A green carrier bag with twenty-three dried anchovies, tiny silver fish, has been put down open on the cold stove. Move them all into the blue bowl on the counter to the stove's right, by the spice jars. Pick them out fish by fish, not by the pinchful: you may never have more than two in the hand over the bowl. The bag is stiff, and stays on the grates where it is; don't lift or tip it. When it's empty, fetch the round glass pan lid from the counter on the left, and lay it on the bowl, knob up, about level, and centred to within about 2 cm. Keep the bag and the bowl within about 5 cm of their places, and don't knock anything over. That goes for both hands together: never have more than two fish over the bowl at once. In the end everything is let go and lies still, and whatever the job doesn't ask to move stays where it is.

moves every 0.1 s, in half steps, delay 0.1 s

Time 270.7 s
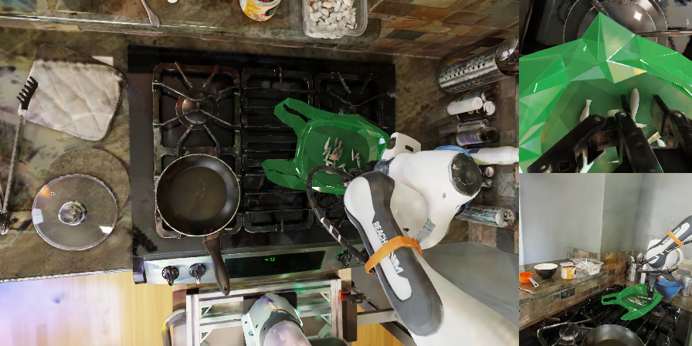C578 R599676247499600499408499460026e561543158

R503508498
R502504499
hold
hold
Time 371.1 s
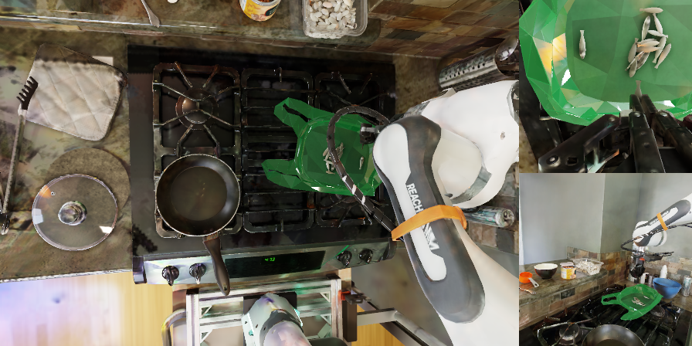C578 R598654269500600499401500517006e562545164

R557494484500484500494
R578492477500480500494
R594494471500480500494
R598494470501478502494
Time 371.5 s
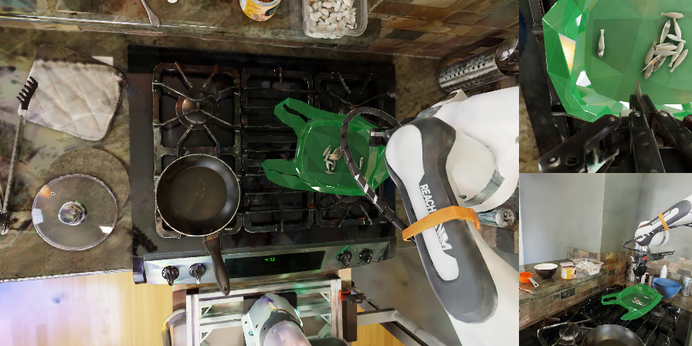C578 R605654267500600499400500509006e563545163

R596496472501478502494
R593498474500478500494
R593498477498478501494
R593500477498478501494
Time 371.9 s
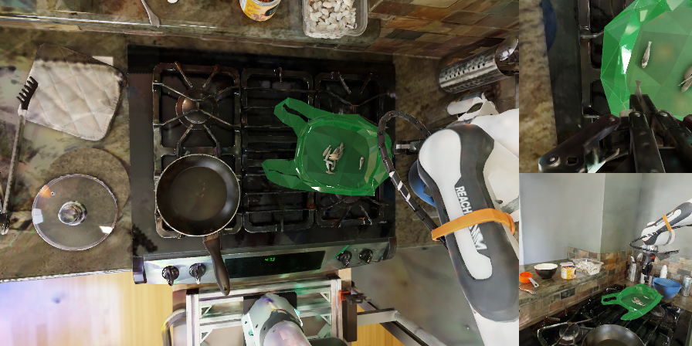C578 R620653263500600500400500498006e566546163

R594500475498478501494
R595500477500478500494
R595500477501478502494
R595500477501478502494
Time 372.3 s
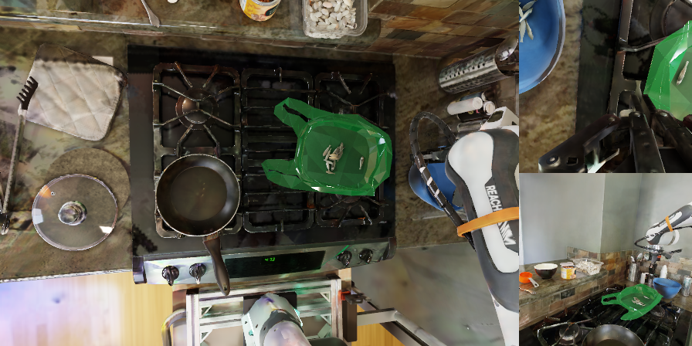C578 R634653259500600499401500487006e570547165

R595500477501478502494
R595500477500478500494
R595502477498478501494
R596502479498478501494
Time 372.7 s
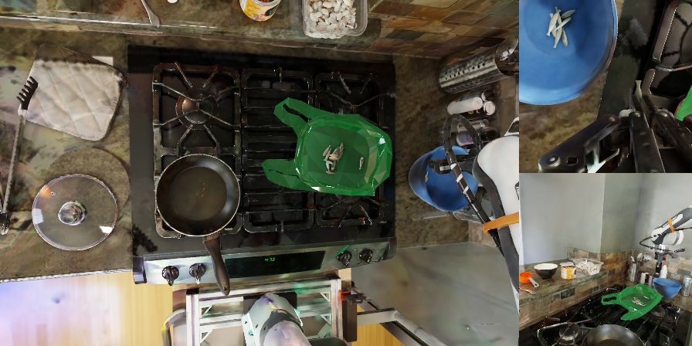C578 R648652254500600500403500476006e574549167

R596508479500478500494
R598516480501478502494
R593532481501478502494
R589544482501478502494
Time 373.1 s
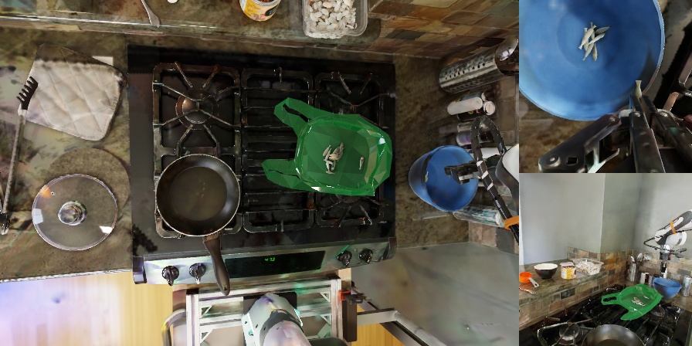C578 R661654251500600500406500465006e580552169

R575560486500484500494
R565574490500488500494
R552584499502494499494
R543592503
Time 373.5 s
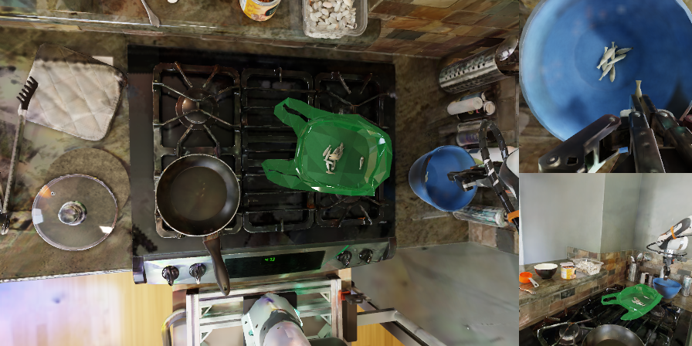C578 R671662247499600498410498457006e586557173

R532566505
R523560506
R519552507505500497494
R514548507505500497494
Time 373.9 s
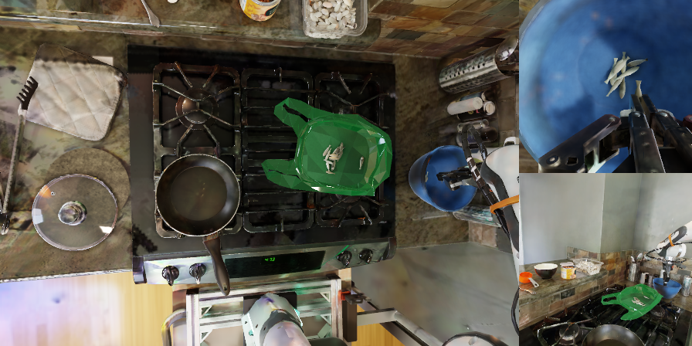C578 R674674246498600497410497456006e591561176

R513538506505500497494
R512536504505500497494
R511530505505500497494
R511528505505500497494
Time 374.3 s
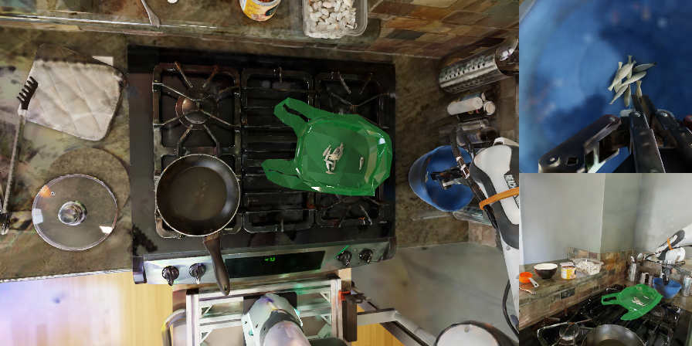C578 R674680247498600497410497456006e592564178

R508526504505500497494
R508524504506500498494
R508522504506500498494
R508522504508500497494
